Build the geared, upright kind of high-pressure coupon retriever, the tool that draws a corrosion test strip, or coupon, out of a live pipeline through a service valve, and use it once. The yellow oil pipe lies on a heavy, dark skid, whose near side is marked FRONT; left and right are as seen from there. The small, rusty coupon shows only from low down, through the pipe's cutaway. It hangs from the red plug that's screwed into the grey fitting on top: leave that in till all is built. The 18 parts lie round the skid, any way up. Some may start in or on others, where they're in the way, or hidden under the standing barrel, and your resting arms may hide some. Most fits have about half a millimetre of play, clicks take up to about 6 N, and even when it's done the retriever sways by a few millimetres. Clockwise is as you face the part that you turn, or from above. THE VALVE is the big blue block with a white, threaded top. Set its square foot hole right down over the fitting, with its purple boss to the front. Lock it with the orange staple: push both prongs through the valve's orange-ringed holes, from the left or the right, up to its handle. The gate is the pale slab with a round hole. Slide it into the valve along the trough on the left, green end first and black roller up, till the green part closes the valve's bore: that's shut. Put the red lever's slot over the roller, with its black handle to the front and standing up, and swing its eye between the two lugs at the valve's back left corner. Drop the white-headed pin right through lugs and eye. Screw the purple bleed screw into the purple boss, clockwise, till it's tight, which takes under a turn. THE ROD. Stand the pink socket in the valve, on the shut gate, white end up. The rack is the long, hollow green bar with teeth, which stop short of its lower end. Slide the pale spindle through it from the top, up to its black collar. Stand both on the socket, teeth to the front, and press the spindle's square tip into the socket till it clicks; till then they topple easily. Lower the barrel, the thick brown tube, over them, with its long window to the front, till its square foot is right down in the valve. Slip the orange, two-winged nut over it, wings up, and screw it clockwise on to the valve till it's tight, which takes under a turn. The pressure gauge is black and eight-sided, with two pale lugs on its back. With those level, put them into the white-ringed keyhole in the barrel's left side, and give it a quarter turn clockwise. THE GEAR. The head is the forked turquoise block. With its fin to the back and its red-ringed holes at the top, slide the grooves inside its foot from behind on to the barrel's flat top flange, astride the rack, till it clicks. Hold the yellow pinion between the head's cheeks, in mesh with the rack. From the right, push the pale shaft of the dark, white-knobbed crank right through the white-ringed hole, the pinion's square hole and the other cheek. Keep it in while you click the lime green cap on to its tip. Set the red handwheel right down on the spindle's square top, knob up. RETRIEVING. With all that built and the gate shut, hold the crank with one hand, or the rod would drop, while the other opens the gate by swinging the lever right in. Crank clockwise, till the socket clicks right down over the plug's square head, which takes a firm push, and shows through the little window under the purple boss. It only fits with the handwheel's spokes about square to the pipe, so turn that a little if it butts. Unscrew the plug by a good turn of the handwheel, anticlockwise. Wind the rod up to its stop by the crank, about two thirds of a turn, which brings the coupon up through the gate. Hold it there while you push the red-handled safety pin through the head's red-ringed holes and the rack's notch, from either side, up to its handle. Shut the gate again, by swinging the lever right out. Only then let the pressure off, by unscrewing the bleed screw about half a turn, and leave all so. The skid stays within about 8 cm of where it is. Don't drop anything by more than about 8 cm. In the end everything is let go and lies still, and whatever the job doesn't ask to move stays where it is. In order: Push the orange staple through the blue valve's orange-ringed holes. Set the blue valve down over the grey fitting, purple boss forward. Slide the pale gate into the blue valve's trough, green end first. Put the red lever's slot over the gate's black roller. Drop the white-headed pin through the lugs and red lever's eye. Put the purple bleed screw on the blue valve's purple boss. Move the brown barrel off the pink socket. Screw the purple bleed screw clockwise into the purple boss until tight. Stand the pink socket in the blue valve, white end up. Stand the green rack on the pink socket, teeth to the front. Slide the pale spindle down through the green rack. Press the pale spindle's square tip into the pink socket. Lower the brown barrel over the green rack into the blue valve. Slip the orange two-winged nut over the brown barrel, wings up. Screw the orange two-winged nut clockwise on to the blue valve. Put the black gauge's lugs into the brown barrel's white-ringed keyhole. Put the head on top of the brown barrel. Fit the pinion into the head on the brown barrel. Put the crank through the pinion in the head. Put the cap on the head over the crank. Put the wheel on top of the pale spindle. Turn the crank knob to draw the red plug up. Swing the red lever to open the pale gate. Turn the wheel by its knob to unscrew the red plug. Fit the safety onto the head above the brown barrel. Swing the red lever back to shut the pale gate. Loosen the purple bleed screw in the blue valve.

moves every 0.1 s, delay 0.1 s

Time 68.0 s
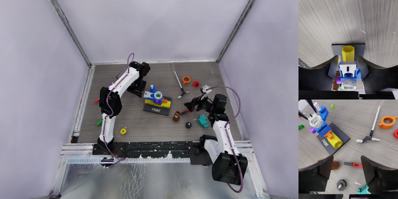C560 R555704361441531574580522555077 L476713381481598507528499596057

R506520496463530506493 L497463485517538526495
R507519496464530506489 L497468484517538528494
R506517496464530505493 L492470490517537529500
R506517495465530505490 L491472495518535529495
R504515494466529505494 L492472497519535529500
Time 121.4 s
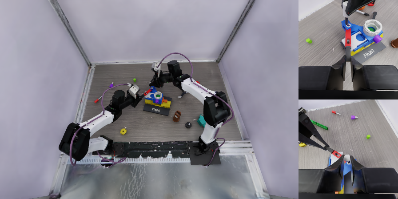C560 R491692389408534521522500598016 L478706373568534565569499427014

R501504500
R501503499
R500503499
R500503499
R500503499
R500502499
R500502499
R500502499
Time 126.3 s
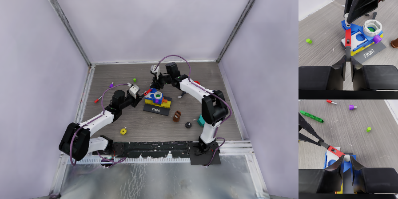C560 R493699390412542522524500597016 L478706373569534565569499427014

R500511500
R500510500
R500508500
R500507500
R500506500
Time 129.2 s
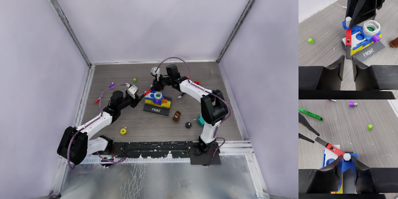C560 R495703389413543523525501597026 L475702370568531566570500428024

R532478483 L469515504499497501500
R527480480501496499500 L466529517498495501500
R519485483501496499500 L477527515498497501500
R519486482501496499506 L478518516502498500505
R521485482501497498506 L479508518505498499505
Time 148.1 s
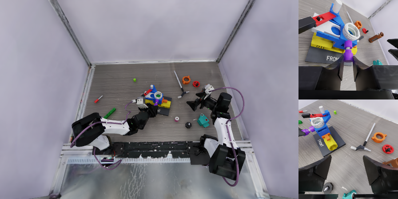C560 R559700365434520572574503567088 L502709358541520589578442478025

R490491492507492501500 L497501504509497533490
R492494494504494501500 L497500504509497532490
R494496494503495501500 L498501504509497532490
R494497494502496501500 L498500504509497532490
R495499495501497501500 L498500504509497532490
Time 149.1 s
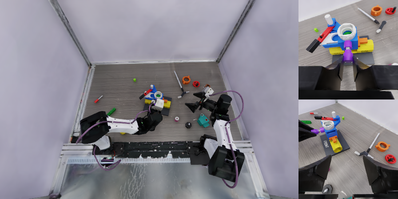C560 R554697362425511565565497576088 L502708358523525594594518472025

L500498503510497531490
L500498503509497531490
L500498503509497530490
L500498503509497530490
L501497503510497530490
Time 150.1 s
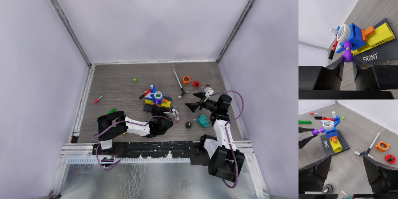C560 R554697362425511565565497576088 L503708358507516598557580483025

L503499502502498503490
L503499502
L503499502
L503499502
L503499501
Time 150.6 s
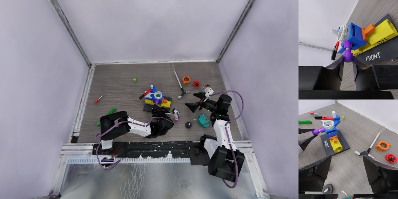C560 R554697362425512565565497576088 L503708358506515599551585484025

L503500501
L503500501
L503500501
L502500501
L503499500
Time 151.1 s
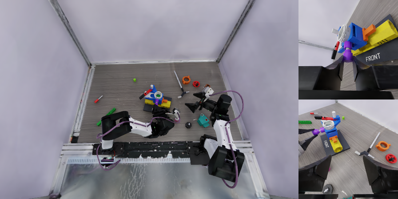C560 R554697362425512565565497576088 L503708358504513599552585487025

L503499500
L502499500
L502499501
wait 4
L501499500500501499524
L501499500500501499524
L501499500500501499523
L495502500
L491505499500498505500
L491505499500498505500
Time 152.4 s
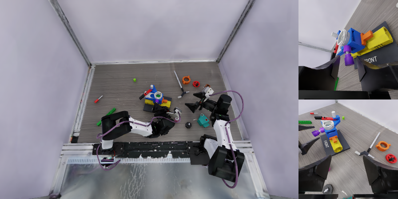C560 R554697362425512565565497576088 L506707359508513599556582485047

L491505499500498505500
L493502500503502503500
L495499501505506500500
L495499502507509499500
L500496503508512497500
L502497503508513496500
L503500503508513497500
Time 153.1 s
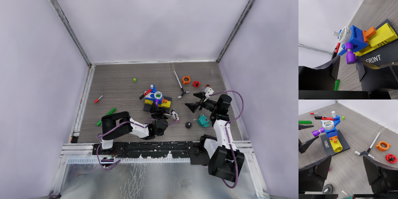C560 R554697362425512565565497576088 L502708359513508599554583486047

L504502502505512490500
L504502502502510482500
L505500501496507465500
L507500500491505450500
L508499499488504441500
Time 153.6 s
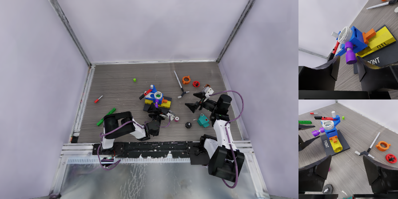C560 R554697362425512565565497576088 L501710360522503597565574483047

L507495498487504437500
L507493498486504436500
L507494498486504436500
L508494498486503436500
L508495498486504436500
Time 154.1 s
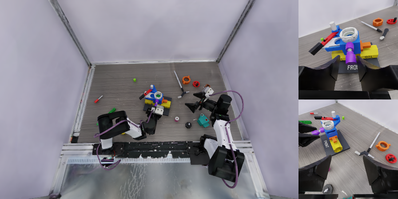C560 R554697362425512565566497575088 L501710360523501597595521477047

L506496498486503440500
L503496499488503444500
L504494498491503459500
L505493497495503473500
L506493497498504485500
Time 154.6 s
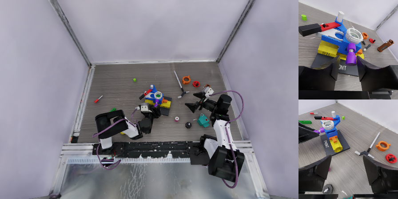C560 R554697362425512565566497575088 L501711360523501597588457480047

L506494497499504492500
L504495497500503495500
L503496498500503497500
L502497498500502498500
L502498498
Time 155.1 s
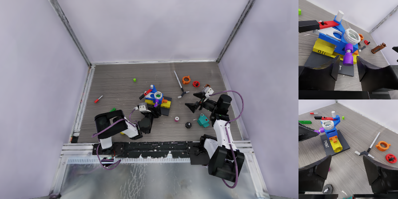C560 R554697362425512565566497575088 L502710360524500597582446480047

hold
hold
hold
L500501500500500501460
L500501500500500501460
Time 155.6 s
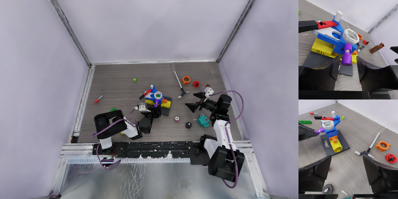C560 R554697362425512565566497575088 L503709360526500597580445479042

L500501500500500501464
L500501500500500501476
L500501500500500501476
L500501500500500501476
L499502500504500517490
L497502501508500534490
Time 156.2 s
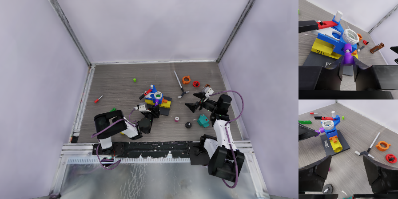C560 R554697362425512565566497575088 L503709360526500597581445478025

L498502501511499545490
L498501502513498551490
L498501503514497554490
L497501503514497556490
L498500503514496555490
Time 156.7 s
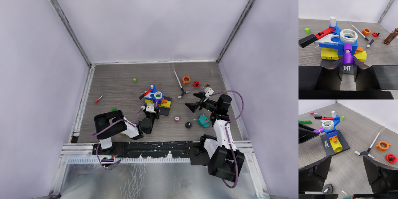C560 R554697362425512565566497575088 L502709360528500596595488472025

L498500503514496554490
L498500503514496553490
L498500503514496554490
L498499504514496553490
L498499503514496552490
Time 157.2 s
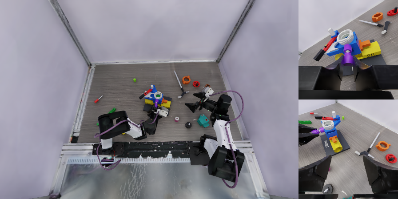C560 R554697362425512565566497575088 L503708360529501596584547474025

L498499503514496551490
L499498503515496550490
L498498503515496551490
L498498502515496551490
L498500502514495548490
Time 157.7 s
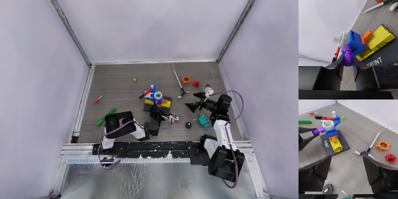C560 R554697362425512565566497575088 L504708360530502595544589485025

L498501501513495545490
L497500501509495531490
L497499501506495519490
L496499501503495509490
L497499501502495504490
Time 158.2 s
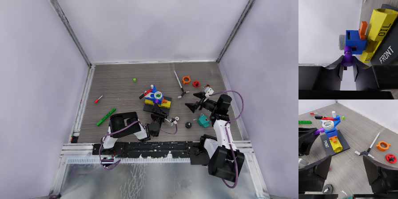C560 R554697362425512565566497575088 L504709360530502596503600497025

L497499501501495501490
L497499501501495500490
L497498501501495499490
L497498501501496498490
L497498500500497498490
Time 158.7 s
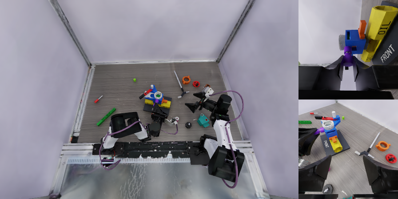C560 R554697362425512565566497575088 L504709360528502596499600498025

L497498500
L497499500
L497499500
L497499500
L497499500500498499524
L497499500500498499524
L497499500500499499523
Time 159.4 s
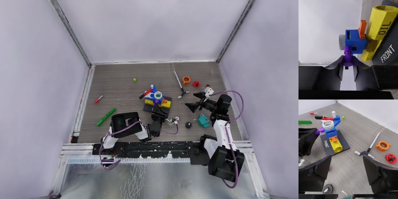C560 R554697362425512565566497575088 L503708360525502597500600498035

L505499500500503500500
L509500500500506500500
L509500500500506501500
L508500500500505501500
L506501499498506488500
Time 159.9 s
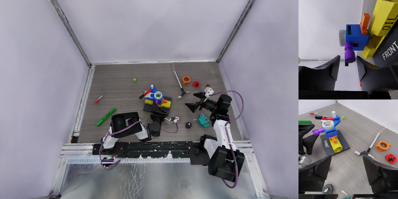C560 R554697362425512565566497575088 L501708360521501598501600499048

L502502498496506476500
L500503498492504461500
L498503498488503451500
L498501499486502445500
L499501499485502444500
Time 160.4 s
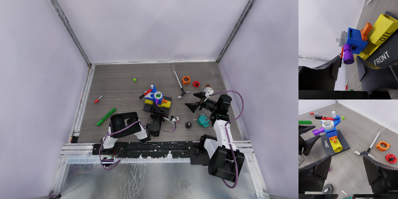C560 R554697362425512565566497575088 L503709360526500597527596493048

L498504500484502445500
L497508500483502447500
L497509501483502447500
L497508500483502447500
L498508500484502447500
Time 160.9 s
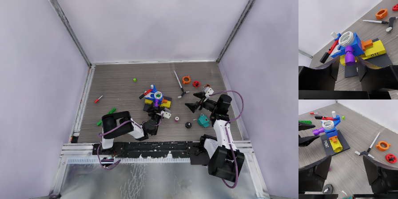C560 R554697362425512565566497575088 L503707360527497596584549478048

L498509500484503447500
L498508500484503447500
L498506500484503446500
L498502499484502444500
L499499499484502443500
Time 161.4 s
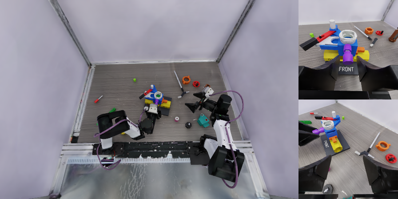C560 R554697362425512565566497575088 L503709360527498596595486473048

L497501499485502447500
L495503500486501452500
L495504500490501466500
L496504500494501480500
L497505500497501491500
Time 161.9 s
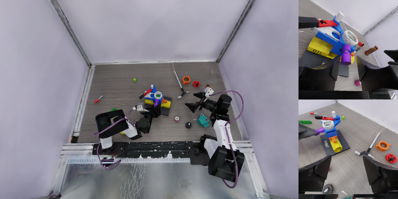C560 R554697362425512565566497575088 L503708360527497596571433478048

L496508500498500497500
L495510500
L495511500
L495510500499500503500
L496509501499500504500
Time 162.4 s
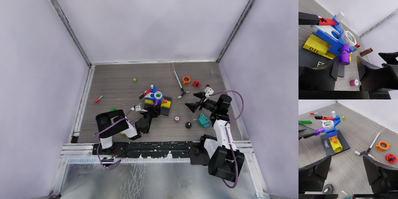C560 R554697362425512565566497575088 L503707360527496596565427479048

L498505500
L500502500
hold
hold
hold
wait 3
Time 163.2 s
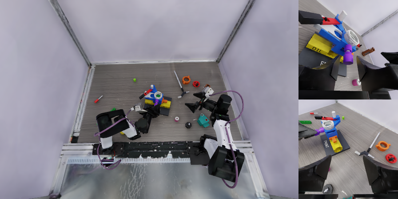C560 R554697362425512565566497575088 L502709360527497596566428480048

L500501500500500501460
L500500500500500500460
L500500500500500500463
L500500500500500500476
L500500500500500500476
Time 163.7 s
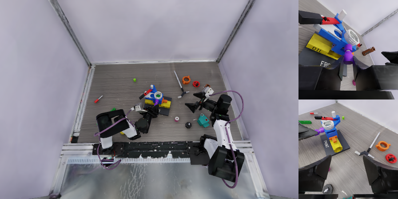C560 R554697362425512565566497575088 L502709360527498596567429479025

L500500500500500500476
L498501501505499518490
L497503501509498537490
L497502501513498549490
L497501502514497555490
L496501503514496558490
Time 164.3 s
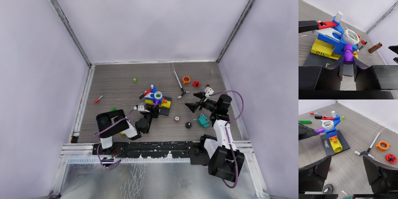C560 R554697362425512565566497575088 L502709360529497596582449474025

L496501503515496560490
L496501503515496560490
L496501503515496559490
L496501503515496559490
L496501503515496558490
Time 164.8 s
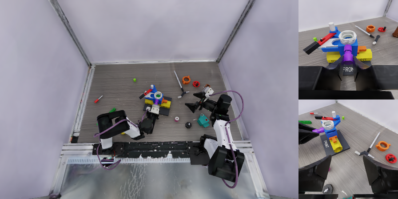C560 R554697362425512565566497575088 L502708360529498596595511471025

L496500503515496557490
L496500503515495556490
L496499502515495556490
L496499502515495556490
L496498502515495554490
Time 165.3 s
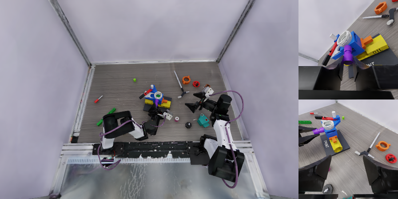C560 R554697362425512565566497575088 L503708360530499595567572479025

L496498502516495553490
L496499502515495550490
L496500502514495547490
L496500502510495533490
L495499502506495521490
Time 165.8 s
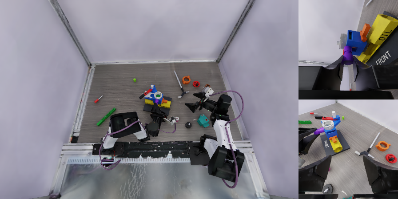C560 R554697362425512565566497575088 L504709360530500595515599496025

L495499502503496510490
L495499502501496505490
L495498502501496502490
L495498502501496501490
L495498502500496500490
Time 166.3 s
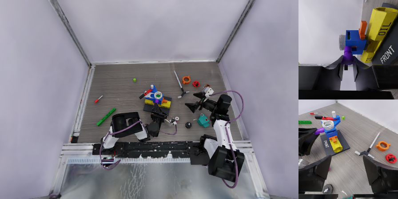C560 R554697362425512565566497575088 L504709360530500595502600499025

L495498502500496499490
L495498502500496498490
L495498502500496498490
L495499502500497498490
L495498501500497498490
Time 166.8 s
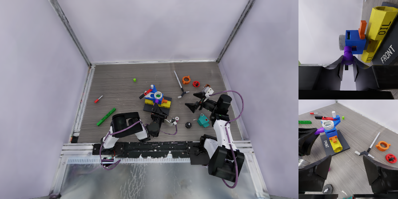C560 R554697362425512565566497575088 L504709360530500596500600500025

L495498501500497498490
L495499501500497498524
L496499501500497498524
L496499501500498498523
L505499500500503498500
L512499498501507499500
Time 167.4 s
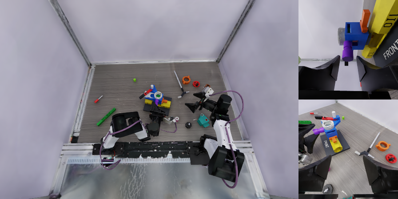C560 R554697362425512565566497575088 L499709361520500598500600499048

L514499497501508499500
L513499498500507499500
L512502498496507486500
L511503498492507471500
L508503499489506457500
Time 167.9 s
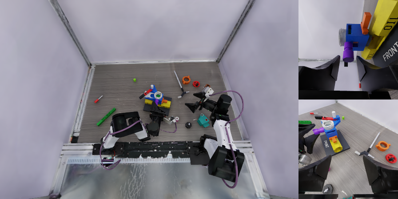C560 R554697362425512565566497575088 L500709361523500597506600499048

L506500499486504447500
L504494498486503446500
L501493499486503448500
L499496499490502464500
L497502500493502479500
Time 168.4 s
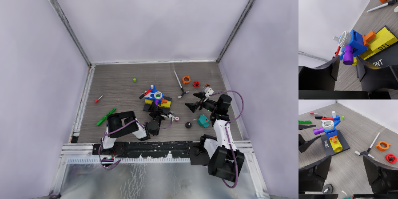C560 R554697362425512565566497575088 L503708361526499597554583487048

L496506500496501491500
L496506499497501497500
L495505499
L495505500
L495503500
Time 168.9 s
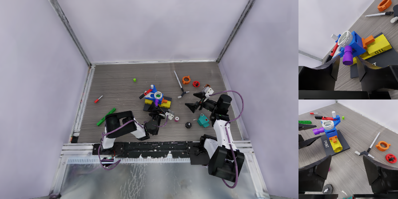C560 R554697362425512565566497575088 L503709361527499596569571482048

L497499500
L499497500
L500497500
hold
hold
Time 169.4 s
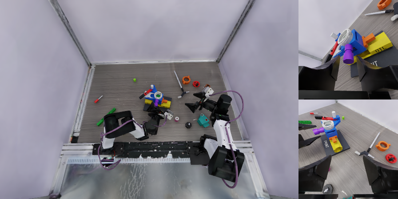C560 R554697362425512565566497575088 L502709361527500596568571481048

hold
L500500500500500500460
L500500500500500500460
L500500500500500500463
L499500500500499500476
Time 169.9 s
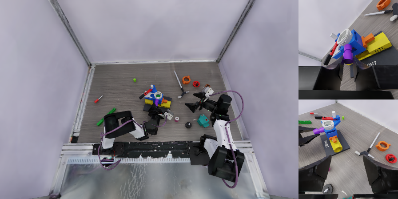C560 R554697362425512565566497575088 L502709361528500596568570480025

L499500500500499500476
L499500500500499500476
L498499500504499513490
L498498500508498526490
L498498500510498535490
L499498500512498539490
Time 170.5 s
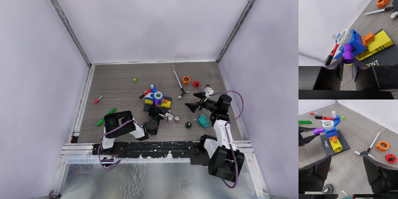C560 R554697362425512565566497575088 L502709361529500596562577482025

L499499500512497540490
L499500500511497541490
L499499501509496533490
L499500501507496525490
L499499501505496518490
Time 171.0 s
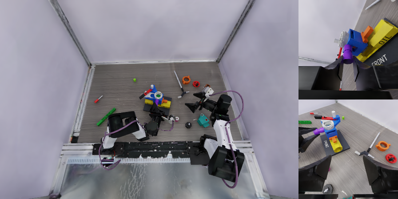C560 R554697362425512565566497575088 L503709361530500595535593489026

L499499501504496514490
L499500501503496512490
L499500501503496511490
L499500501502497509490
L499499501502498507490
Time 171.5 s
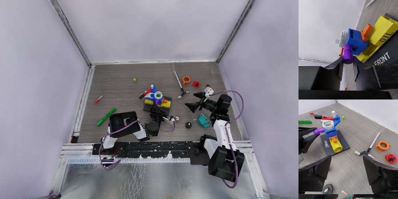C560 R554697362425512565566497575088 L503709361529500596527596492026

L499499501501499505490
L499499500501499503490
hold
hold
hold
